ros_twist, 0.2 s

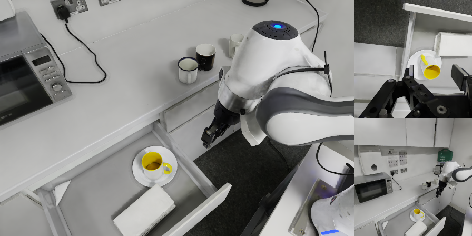R 421 166 168, 13 12 -98, 4 99 13, 61. Camera 277 491 710, 39 -46 -80, -76 -65 0

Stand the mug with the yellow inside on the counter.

twist: {linear: {x: 0.180, y: 0.148, z: -0.150}, angular: {x: -0.16, y: -0.38, z: 0.25}}
gripper: {position: 0.051}
